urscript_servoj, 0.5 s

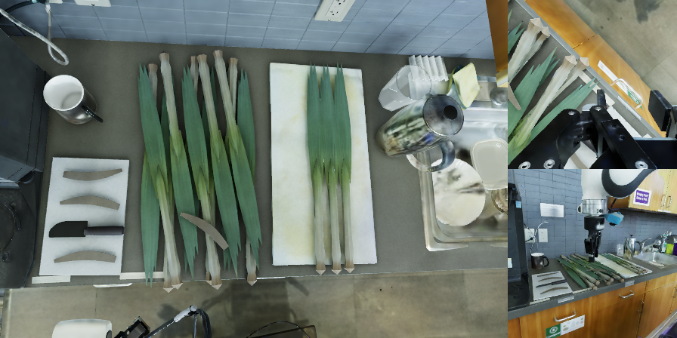R joints 16 -18 27 -137 2 119 5, 334 294 326, 7 -10 -99, -57 81 -12, 46. Camera 489 141 998, 15 -16 -97, -16 -98 14
servoj([0.2707, -0.3138, 0.4798, -2.3906, 0.0343, 2.0784, 0.0868])
rq_move(119)

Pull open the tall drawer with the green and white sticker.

servoj([0.2770, -0.1427, 0.5737, -2.4448, -0.1880, 2.3686, 0.0971])
rq_move(132)
